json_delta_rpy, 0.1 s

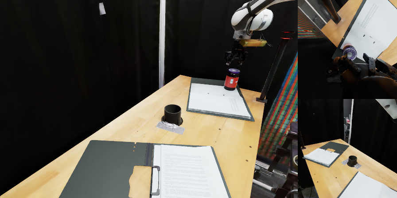R 556 -397 154, 1 4 -100, 62 78 4, 66. Camera 358 661 474, 55 -67 -50, -77 -63 -1

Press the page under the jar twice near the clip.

{"arm": {"position": {"x": -4.6, "y": 12.2, "z": -4.0}, "grip": 0.34}}
